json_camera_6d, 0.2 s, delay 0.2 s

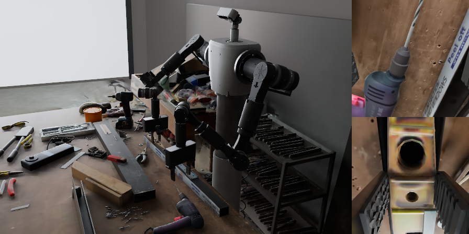R -116 133 2051, 0 94 35, -90 15 -41, 34. L 22 254 1550, 0 94 35, 78 -22 59, 80. Camera 893, 0 -94 -34
{"right": {"position": [-0.116, 0.133, 2.051], "rotation": [0.442, 0.312, -0.841, -0.897, 0.154, -0.414], "gripper": 0.034}, "left": {"position": [0.022, 0.254, 1.550], "rotation": [-0.631, -0.265, 0.729, 0.776, -0.221, 0.591], "gripper": 0.080}}

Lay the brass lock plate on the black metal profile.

{"right": {"position": [-0.114, 0.135, 2.053], "rotation": [0.442, 0.313, -0.841, -0.897, 0.160, -0.412], "gripper": 0.045}, "left": {"position": [0.022, 0.254, 1.550], "rotation": [-0.631, -0.265, 0.729, 0.775, -0.220, 0.592], "gripper": 0.080}}
